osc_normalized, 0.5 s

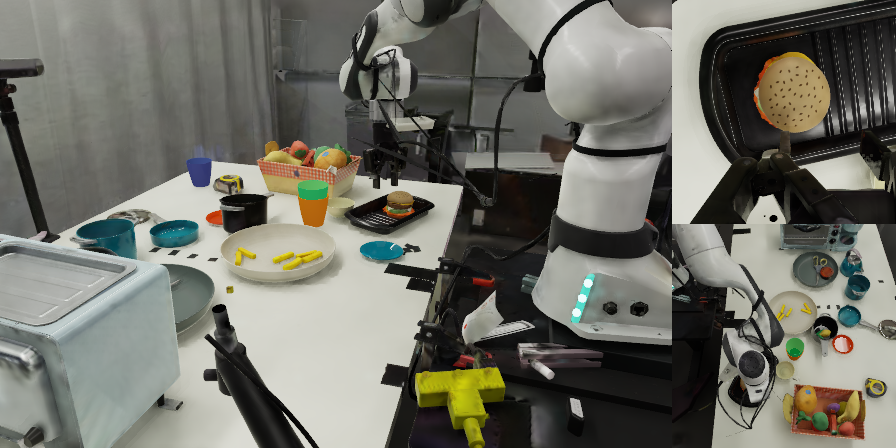R 434 -516 82, -7 14 -99, 52 85 9, 61. Camera 118 756 503, 31 -87 -38, -94 -34 0

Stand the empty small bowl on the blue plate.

[0.209, 0.035, -0.035, 0.059, -0.173, -0.138, 0.17]
